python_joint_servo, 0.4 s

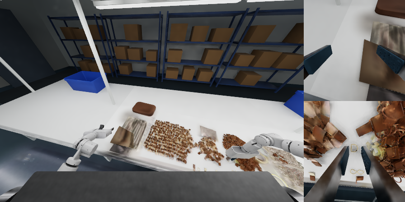R joints -39 23 -2 -73 85 49 12, 298 -635 29, 1 0 -100, -6 -100 0, 25. L joints -82 -87 110 -115 17 63 -21, 509 416 129, 73 2 -69, 0 -100 -3, 94. Torso joints 297. Base. Camera 59 1 830, 78 0 -63, 0 -100 0
right.servo_j([-0.675, 0.400, -0.038, -1.278, 1.489, 0.857, 0.203])
right.gripper.move(0.025)
left.servo_j([-1.431, -1.518, 1.912, -2.001, 0.301, 1.092, -0.370])
left.gripper.move(0.094)
torso.move(0.297)
base.move(0.000, 0.000, 0.000)

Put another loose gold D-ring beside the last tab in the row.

right.servo_j([-0.699, 0.420, -0.039, -1.251, 1.493, 0.838, 0.195])
right.gripper.move(0.022)
